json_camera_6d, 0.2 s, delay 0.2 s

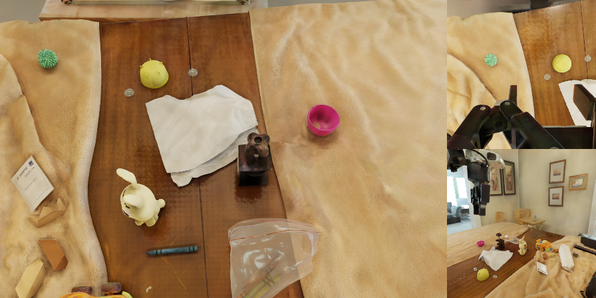R -233 -323 390, -6 31 95, 100 8 4, 65. Camera 545, 0 -45 -89
{"arm": {"position": [-0.233, -0.323, 0.390], "rotation": [0.067, -0.946, 0.317, 0.996, 0.084, 0.040], "gripper": 0.065}}

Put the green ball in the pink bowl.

{"arm": {"position": [-0.305, -0.280, 0.497], "rotation": [-0.230, -0.901, 0.367, 0.972, -0.196, 0.130], "gripper": 0.060}}
